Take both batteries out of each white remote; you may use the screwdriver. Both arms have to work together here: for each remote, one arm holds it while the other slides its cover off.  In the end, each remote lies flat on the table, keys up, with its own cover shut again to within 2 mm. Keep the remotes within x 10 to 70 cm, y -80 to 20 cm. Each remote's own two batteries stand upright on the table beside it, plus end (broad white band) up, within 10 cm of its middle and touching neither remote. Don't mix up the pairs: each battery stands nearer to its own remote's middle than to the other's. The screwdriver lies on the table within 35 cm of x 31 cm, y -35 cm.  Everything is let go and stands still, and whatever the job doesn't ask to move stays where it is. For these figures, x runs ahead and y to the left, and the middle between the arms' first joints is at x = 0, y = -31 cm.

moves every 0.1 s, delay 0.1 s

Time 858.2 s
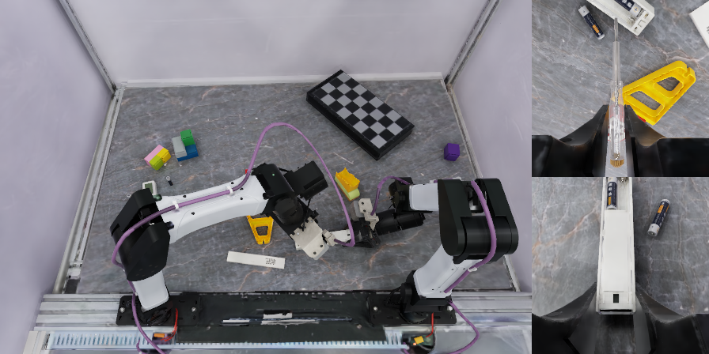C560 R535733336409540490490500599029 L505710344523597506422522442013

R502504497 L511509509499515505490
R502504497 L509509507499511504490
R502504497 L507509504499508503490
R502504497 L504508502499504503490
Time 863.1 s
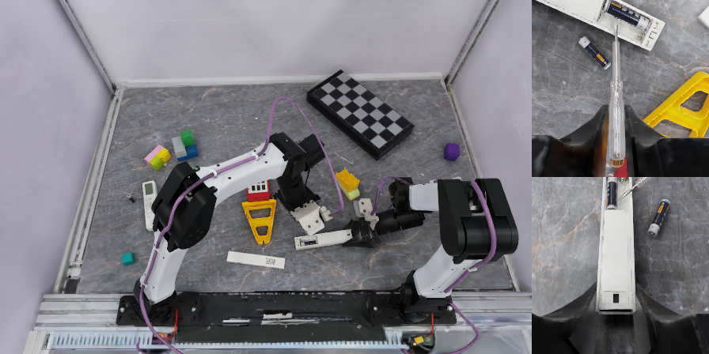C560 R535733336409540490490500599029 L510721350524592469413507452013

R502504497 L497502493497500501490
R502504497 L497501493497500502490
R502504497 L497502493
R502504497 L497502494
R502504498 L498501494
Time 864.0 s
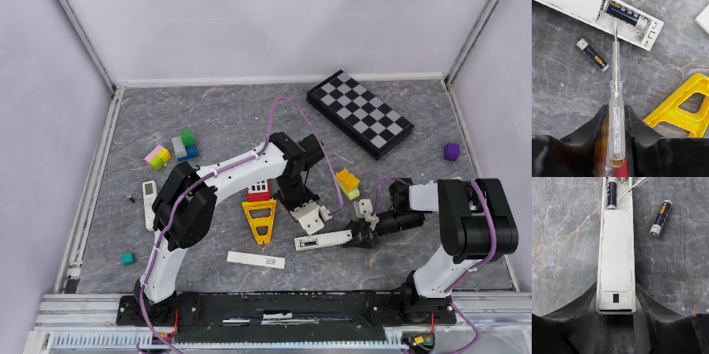C560 R535733336409540490489500599029 L510721349524592468413506451013

R502504499 L498498498505499502490
R502504499 L498494501511498502490
R502504499 L496492498518498503490
R502504500 L495489495524498503490
R502504500 L496488494527498503490
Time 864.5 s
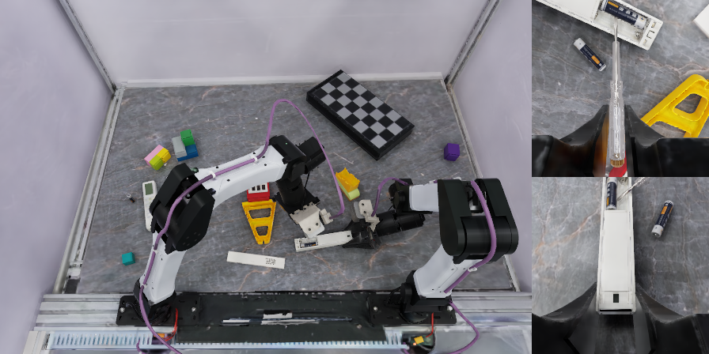C560 R535733335409540490489500599029 L509721348523594473413507451013

R503504502 L497489495527497502490
R503504504500500497490 L499492498521496501490
R503504505501500497490 L501495502516496499490
R503504504500500497490 L501497504510497499490
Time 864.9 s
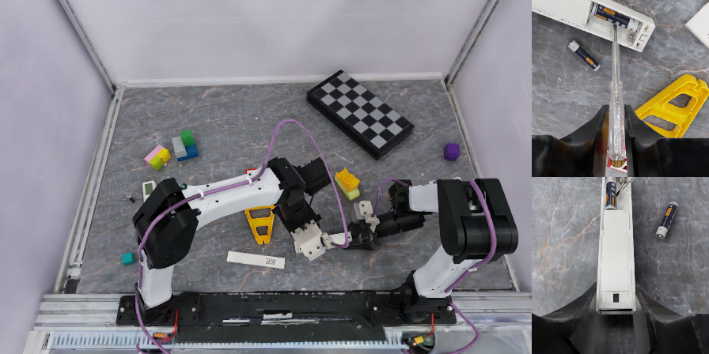C560 R535733334409539489488501599029 L508719343520598491413513453013

R503504505500501497490 L502500503506498498490
R503504505500501497490 L503502502503499498490
R503504504500501497490 L504503501500500498490
R503504504500500497490 L505505499497500497490
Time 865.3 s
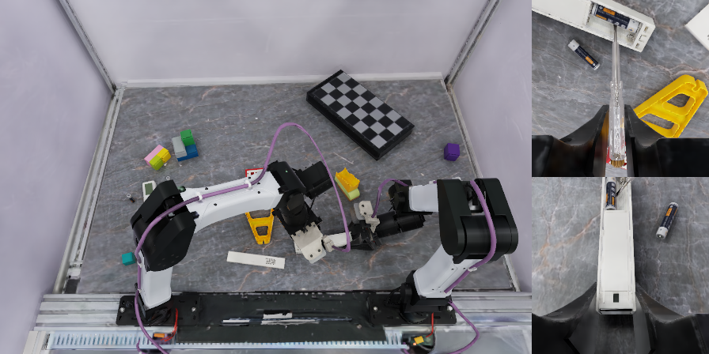C560 R535733334409539489488501599029 L508719343519598493413514452013

R503504504500500497490 L505505499496501497490
R503504504500500497490 L506506498495501497490
R503504504500501497490 L506506498495501497490
R503504504499501497490 L506505498496501497490
R503504504499501497490 L506505498497501497490
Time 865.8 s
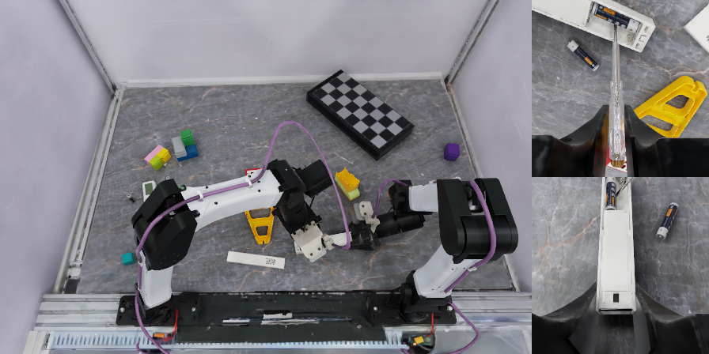C560 R535733334409539489488500599029 L508719343520598491414513452013

R503504504499501497490 L506505498498501497490
R503504504499501497490 L506505498498502497490
R503504504499501497490 L506504498498502497490
R503504504499501497490 L506505498498501497490
R503504504499501497490 L506505498498502497490
R503504504499501497490 L505504495495501497490
R503504504499501497490 L505504493491500497490
R503504504499501497490 L505505495488500496490
R503504504499501497490 L504505497485501496490
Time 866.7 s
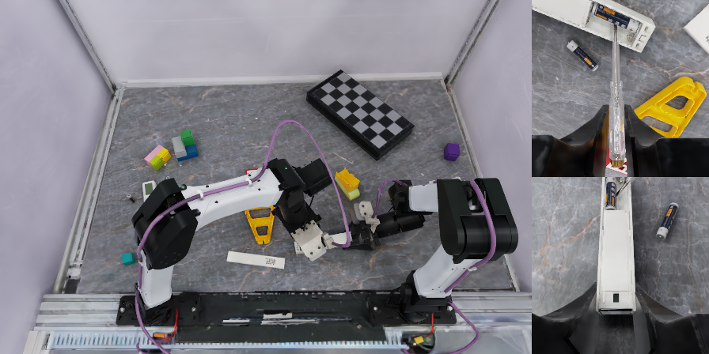C560 R535733334409539489488500599029 L508719343520597488414511450013

R503504504499501497490 L504505498484502496490
R503504504499501497490 L504504500485503495490
R503504504499501497490 L505503498489503496490
R503504504499501497490 L504502499490503496490
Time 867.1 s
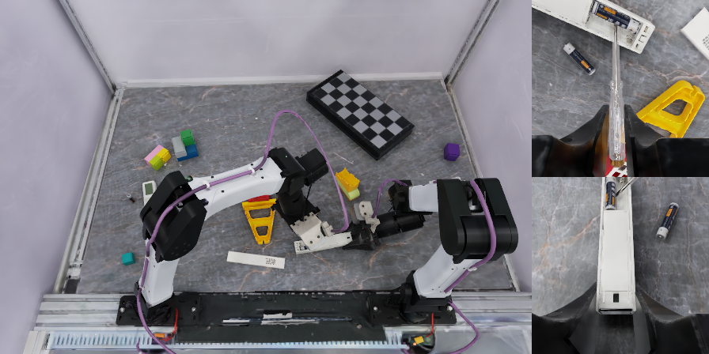C560 R535733334409539489488500599029 L508721344521595476415506448013

R503504504499501497490 L504501501491503496490
R503504504500501497490 L504500506493503495490
R503504505500501496490 L505499506496502495490
R503504505500501496490 L505497505499502495490
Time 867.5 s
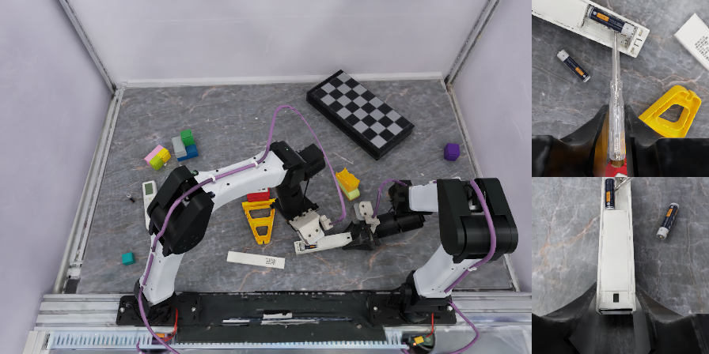C560 R535733334409539489488501599029 L507722344521592467414501448013

R503504505500501497490 L505496504501502496490
R503504505500501497490 L505496504501502496490
R503504505500501496490 L505496504501502496490
R503504505500501496490 L505496504501501496490
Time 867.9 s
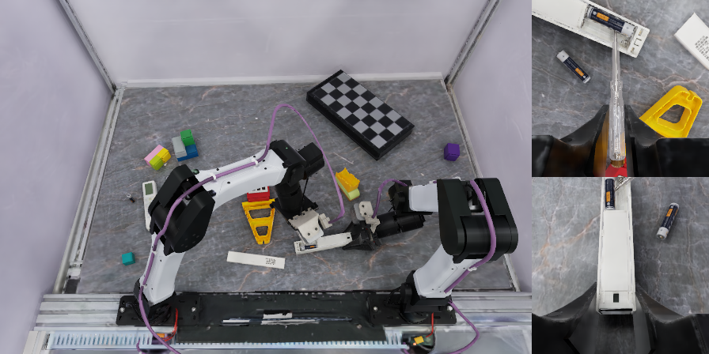C560 R535733334409539489488501599029 L507722344521592466414501449013

R503504505500501496490 L504496504501501496490
R503504505500501497490 L504496503501500497490
R503504505500501497490 L504496503501500497490
R503504505500501496490 L504497503
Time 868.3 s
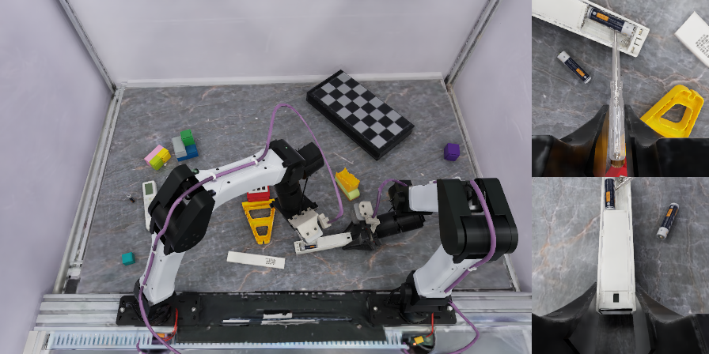C560 R535733334409539489488501599029 L507722344521591466413501450013

R503504505500501496490 L504497503
R503504505500501496490 L504497503
R503504505500501496490 L504497503
R503504505500501496490 L504497503
R503504505500501496490 L504497503
R504504505500501496490 L504497503
R504504505500501496490 L504497503
R504504505500501496490 L504497503
R503504505500501496490 L504497503
R503504505500501496490 L503497502
R503504505500501496490 L503498502
R504504505500501496490 L502498502
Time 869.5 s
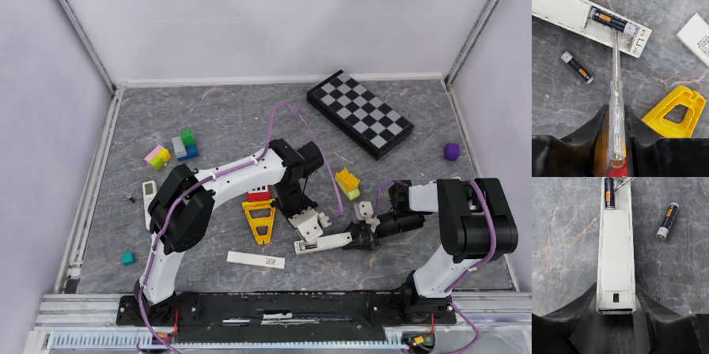C560 R535733334409539489488501599029 L508722344523591465413502450013

R504504505500501496490 L501499502
R504504505500501496490 L500499502
R503504505500501496490 L500499502
R503504505500501496490 L500499502
R503504505500501496490 L500499502
R504504505500501496490
R504504505500501496490 L499495498507496501490
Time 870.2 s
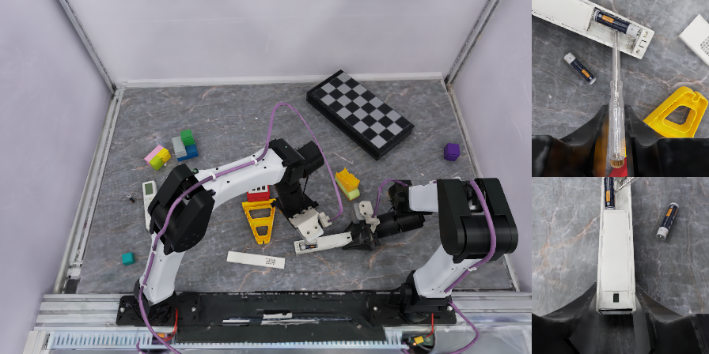C560 R535733334409539489488501599029 L508722344523591465413503450013

R504504505500501496490 L499492495513492502490
R503504505500501496490 L499490492519490503490
R503504505500501496490 L498491490522488505490
R503504505500501496490 L496497489522487507490
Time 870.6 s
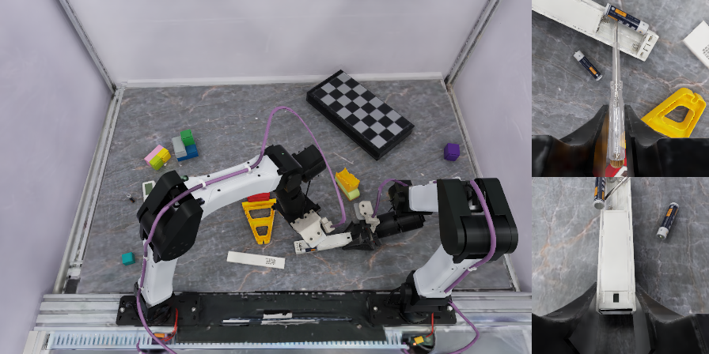C560 R535733334409539489488501599029 L510717341527593475416511447013

R504504505501501496490 L491503500526484509490
R504504505501500496490 L487506508527482509490
R504504505501500496490 L488505513526483507490
R503504505501500496490 L489503515525484505490
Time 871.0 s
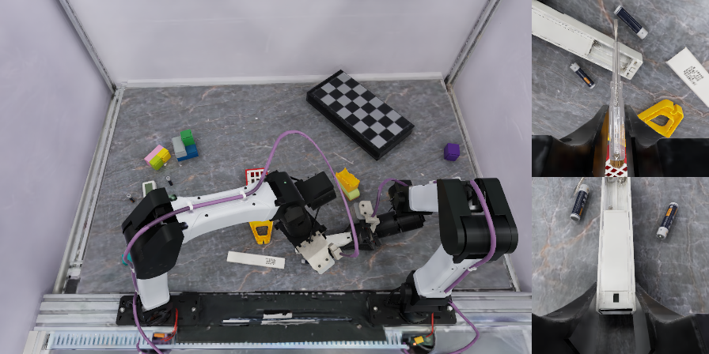C560 R535733334409539489489502599029 L510715333525596491419516444013

R503504505501500496490 L490502519520487504490
R503504505501500496490 L491503518519487504490
R504504505501500496490 L491503516519488504490
R504504505501500496490 L491503512521488504490
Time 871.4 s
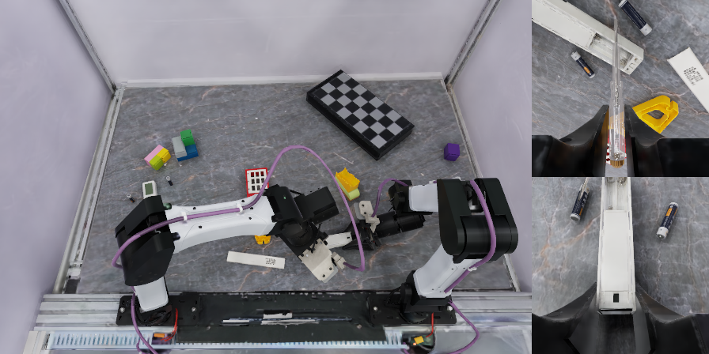C560 R535733334409539489489502599029 L510715332525597505424522440013

R504504505501500496490 L490502510520489504490
R503504505501500496490 L491501515517490503490
R503504505501500496490 L492501519514491503490
R503504505501500496490 L492502521512492503490
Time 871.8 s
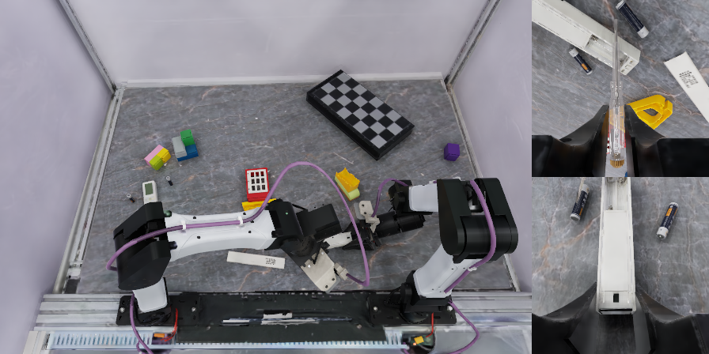C560 R535733334409539489489502599029 L509715330523596514426527439013

R504504505501500496490 L492502519511494503490
R504504505501500496490 L492503518510495503490
R504504505501500496490 L493503517510495503490
R503504505501500496490 L493503516509495503490
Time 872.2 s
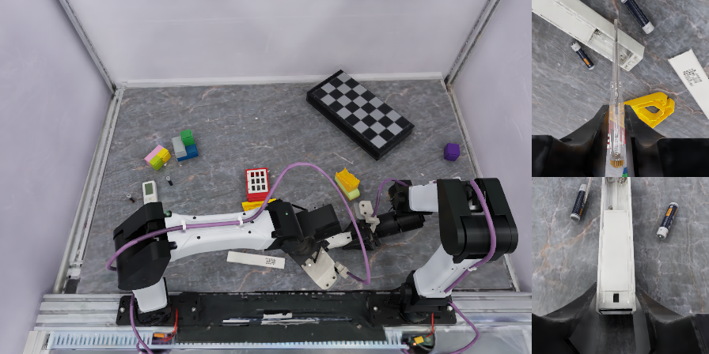C560 R535733334409539489489502599029 L509715331523596517427529438013

R503504505501500496490 L494501514507496503490
R503504505501500496490 L495501511506497502490
R504504505501500496490 L497501507504499502490
R504504505501500496490 L498502504502499502490
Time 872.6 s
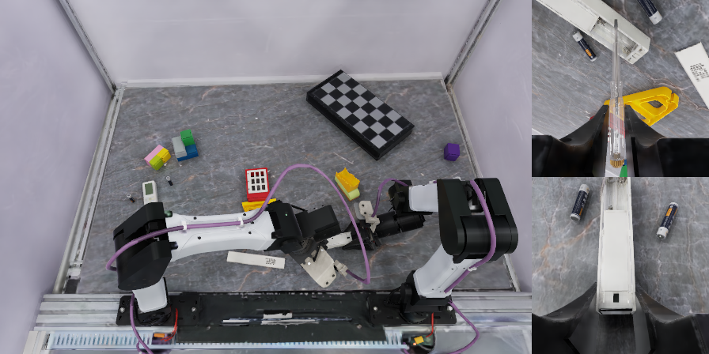C560 R535733334409539489489502599029 L508715333522595522428531437013

R504504505501500496490 L498501504502499502490
R503504505501500496490 L498501504
R503504505501500496490 L495490503502497500490
R504504505501500496490 L493479503502495499490
R504504505501500496490 L482480508501489494490
R504504505501500496490 L472480514501483490490
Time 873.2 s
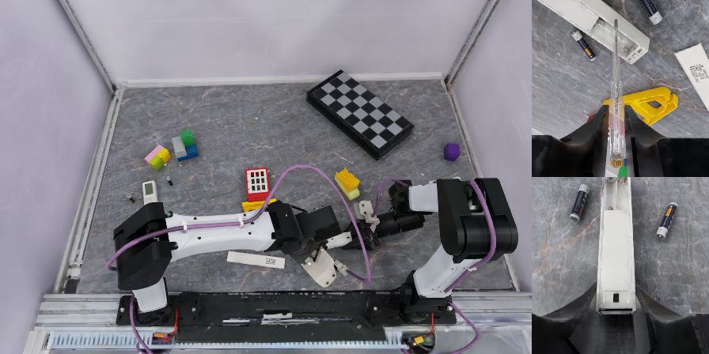C560 R535733334409539489489502599029 L508715334521595523430531436013

R503504504501500496490 L465485517500479485490
R503503505501500497490 L466493516498477483490
R503503505501500497490 L475499512496478480490
R503503505501500497490 L480501510495479479490
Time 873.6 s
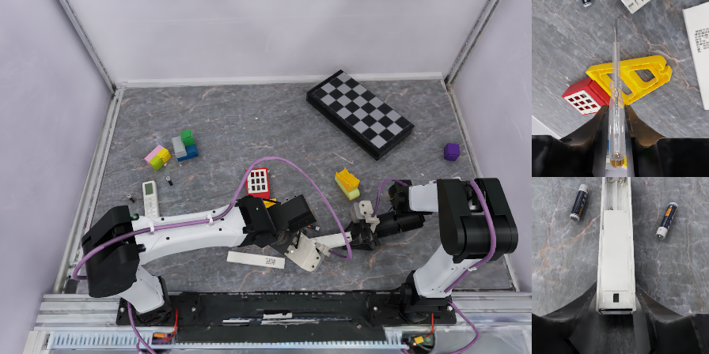C560 R535733334409539489489502599029 L494711340523592531448539424013

R503503505501500497490 L483501510495479478490
R503503505501500497490 L486499509496480477490
R503503505501500497490 L489499508496480476490
R503503505501500497490 L490500507496481475490
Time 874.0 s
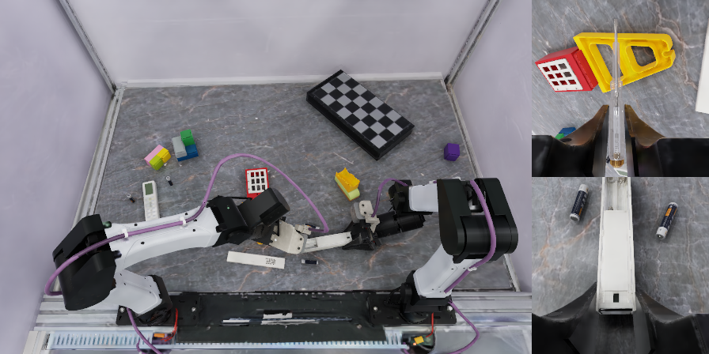C560 R535733334409539489489502599029 L483713345527588538474545415013

R503503505501500497490 L491501508495481475490
R503503505501500497490 L493501508495481475490
R503503505501500497490 L495500508496481475490
R503503505501500497490 L497500508496482475490
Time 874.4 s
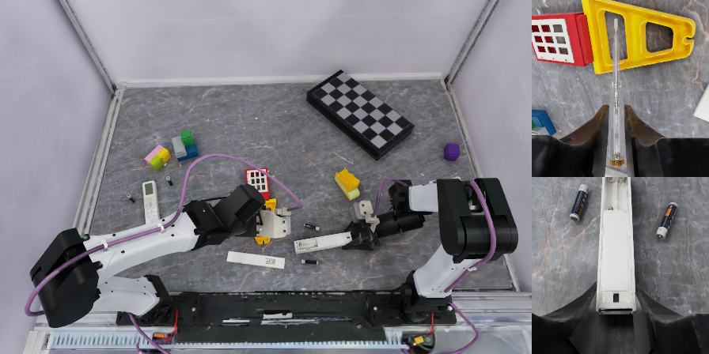C560 R535733334409539489489502599029 L474716349531584545502547412013

R503503505501500497490 L497499508496482475490
R503503505501500497490 L498498510497482475490
R503503505501500497490 L500498510497482475490
R503503504501500497490 L500498511498482475490
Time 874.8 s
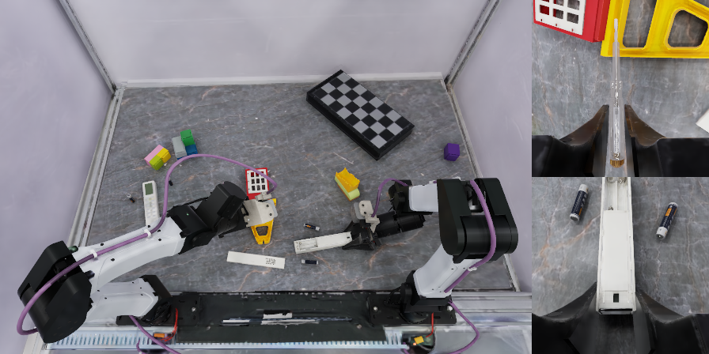C560 R535733334409539489489502599029 L466718353533579552530543415013

R503503504501500497490 L501498512498482474490
R503503504501500497490 L502498513499482474490
R503503504501500497490 L503497514499482474490
R503503504501500497490 L505495515500483474490
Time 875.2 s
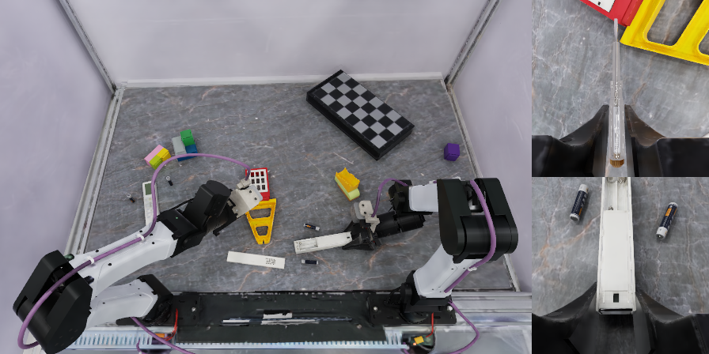C560 R535733334409539489489502599029 L460721356532574559556536425013

R503503504501500497490 L505494516500482474490
R502503504501500497490 L505493517501482475490
R502503504501500497490 L506494518501482475490
R503503504501500497490 L505496520501482476490
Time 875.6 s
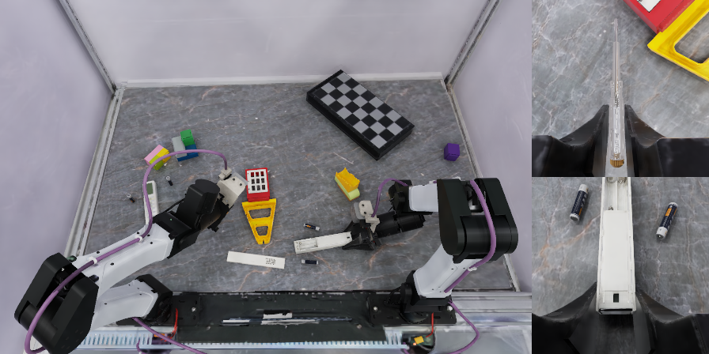C560 R535733334409539489489502599029 L456722360529569566577524441013

R503503505501500497490 L505500519501481476490
R503503505501500497490 L506504518501481477490
R503503505501500497490 L508508515502488482490
R503503505501500497490 L508509514503494486490
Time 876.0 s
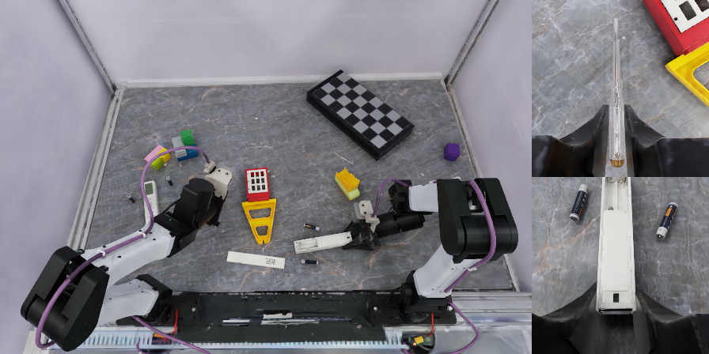C560 R535733334409539489489502599029 L454726363525566571590510458013

R503503505501500497490 L508506512504498490490
R503503504501500497490 L510503510504501492490
R503503505501500497490 L512500509505503492490
R503503505501500497490 L512500508504503493490
